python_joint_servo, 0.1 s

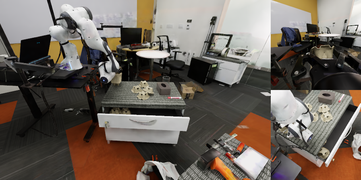R joints -40 57 19 -123 58 105 12, 396 141 198, -1 100 0, 100 1 -7, 88. Camera 817 -1062 598, -15 87 -47, 99 17 0
arm.servo_j([-0.698, 0.995, 0.331, -2.140, 1.015, 1.827, 0.205])
arm.gripper.move(0.088)

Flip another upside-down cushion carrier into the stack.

arm.servo_j([-0.689, 0.989, 0.329, -2.140, 1.014, 1.829, 0.217])
